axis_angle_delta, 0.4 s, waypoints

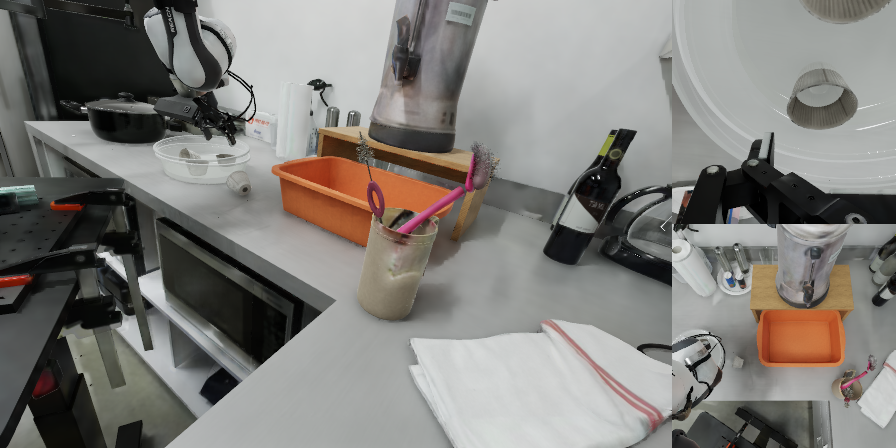R 412 450 93, 39 33 -86, -64 76 0, 89. Camera 318 -512 299, 43 80 -42, 90 -41 14

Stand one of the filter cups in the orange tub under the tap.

position: 1.2 0.4 -5.1; rotation: 0.00 0.01 -1.00 10.2
